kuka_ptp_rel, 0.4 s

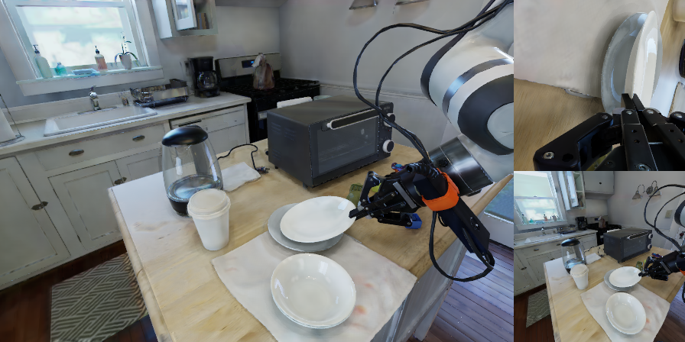R joints -3 9 8 -147 142 155 -71, 497 70 73, 65 33 -68, 61 31 73, 3. Camera 289 477 404, 71 -53 -46, -63 -78 -6

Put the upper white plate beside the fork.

PTP_REL {A1 -0.40, A2 -2.28, A3 -0.90, A4 -2.42, A5 -0.21, A6 -4.16, A7 -0.16}
GRIP(0.2)
